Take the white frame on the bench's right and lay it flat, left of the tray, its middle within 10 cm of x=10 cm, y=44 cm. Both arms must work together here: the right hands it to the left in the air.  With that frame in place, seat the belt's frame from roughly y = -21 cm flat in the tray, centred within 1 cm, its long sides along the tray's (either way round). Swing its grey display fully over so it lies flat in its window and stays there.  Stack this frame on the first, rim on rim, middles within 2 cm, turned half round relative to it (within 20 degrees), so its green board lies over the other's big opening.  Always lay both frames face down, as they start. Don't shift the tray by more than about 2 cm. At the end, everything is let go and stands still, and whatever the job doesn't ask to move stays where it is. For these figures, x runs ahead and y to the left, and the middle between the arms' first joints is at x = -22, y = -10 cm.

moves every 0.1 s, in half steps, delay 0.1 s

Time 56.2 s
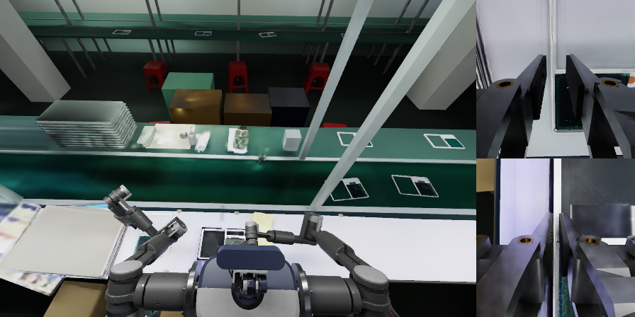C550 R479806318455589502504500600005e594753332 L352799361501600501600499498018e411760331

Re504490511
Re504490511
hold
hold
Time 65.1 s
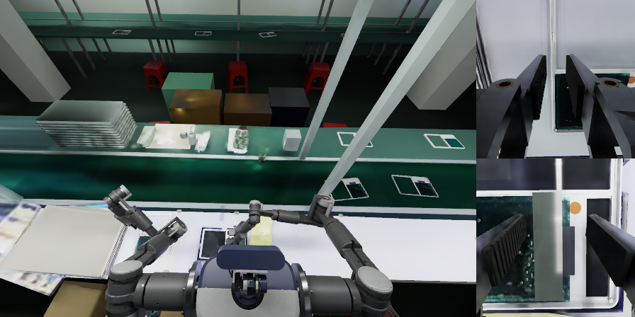C550 R493807345466594502505500600056e603732348 L352799361501600501600499498018e411760331

R498502499
R498504499
R500506500
R500506500
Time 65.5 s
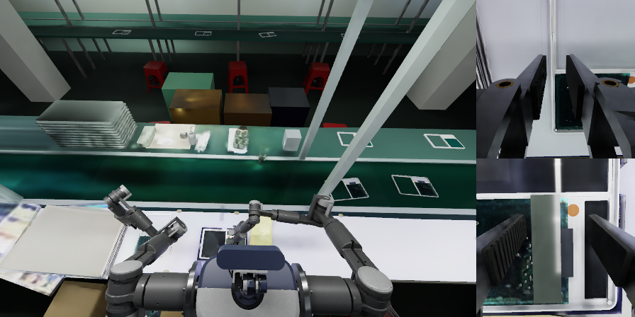C550 R493807345466594503506499600056e602732348 L352799361501600501600499498018e411760331

R499504502
R500504500
R500506500
R500506500
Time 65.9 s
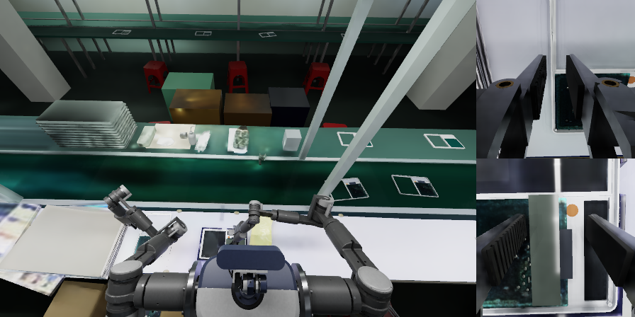C550 R493808345466594503506499600056e602733347 L352799361501600501600499498018e411760331

R500506500
R500506500
R500506500
R500506500
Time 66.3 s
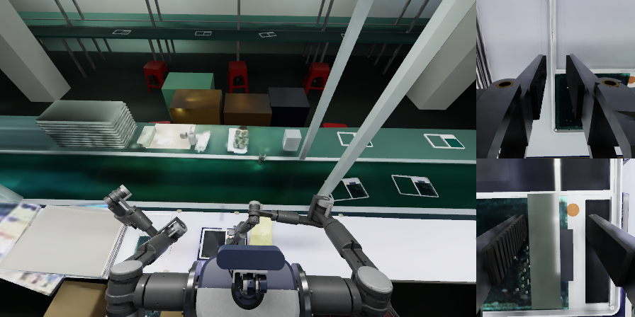C550 R493809346466594503506499600056e603733347 L352799361501600501600499498018e411760331

R500504500
R500500500
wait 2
R502498501
R502496501
hold
R499498506
R501498512
R500500513
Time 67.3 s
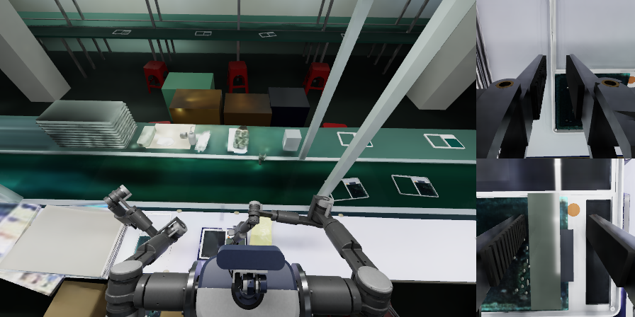C550 R492809346466594502506500600057e602733347 L352799361501600501600499498018e411760331

R500500513
R500498509
R500496504
R501494503
